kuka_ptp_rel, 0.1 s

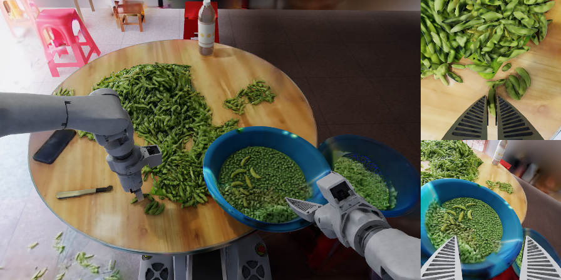R joints -139 -62 65 -168 114 -64 -56, 363 -259 231, 76 2 -65, 34 -86 37, 119. L joints -22 43 128 -103 -78 60 -16, 460 218 26, 0 0 -100, -90 -44 0, 15. Camera 37 20 825, 63 -4 -77, -3 -100 3

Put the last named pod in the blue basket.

R: GRIP(118.6)
L: PTP_REL {A1 -0.22, A2 0.09, A3 -0.04, A4 -0.18, A5 -0.10, A6 0.11, A7 0.03}
L: GRIP(14.0)
